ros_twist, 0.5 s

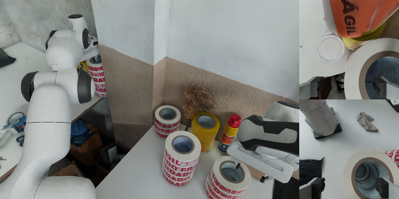R 306 -266 219, -27 10 -96, 37 93 0, 77. L 751 608 283, 13 6 -99, 82 -57 7, 75. Camera -126 -6 873, 73 19 -66, 26 -97 0

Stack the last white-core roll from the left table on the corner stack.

right_twist: {linear: {x: 0.000, y: 0.000, z: 0.000}, angular: {x: 0.00, y: 0.00, z: 0.00}}
right_gripper: {position: 0.078}
left_twist: {linear: {x: 0.005, y: -0.002, z: -0.023}, angular: {x: 0.01, y: 0.01, z: 0.00}}
left_gripper: {position: 0.030}
